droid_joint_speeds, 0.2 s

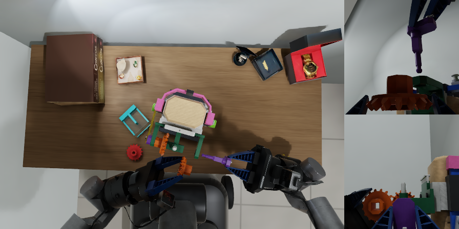R joints 4 -41 27 -77 -166 91 131, 210 -122 250, 20 84 50, 97 -25 4, 22. L joints 16 34 -38 -102 162 59 -1, 195 7 254, 36 -84 40, 57 -14 -81, 60. Camera 292 5 858, 6 4 -100, 1 -100 -4

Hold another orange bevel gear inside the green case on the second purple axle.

[0.00, 0.00, 0.00, 0.00, 0.00, 0.00, 0.00, 0.93, 0.06, -0.08, 0.09, 0.00, -0.11, 0.04, -0.10, 0.54]
